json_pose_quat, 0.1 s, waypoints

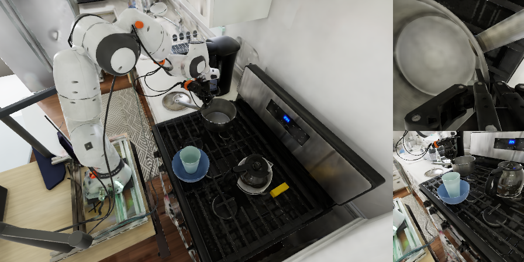R 556 156 112, 7 -20 -98, -35 91 -21, 6. Camera 183 -535 867, 26 57 -78, 91 -41 0
{"arm": {"position": [0.556, 0.156, 0.112], "rotation": [0.018, -0.181, 0.978, -0.105], "gripper": 0.006}}

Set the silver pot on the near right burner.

{"arm": {"position": [0.554, 0.157, 0.170], "rotation": [0.017, -0.181, 0.978, -0.103], "gripper": 0.001}}
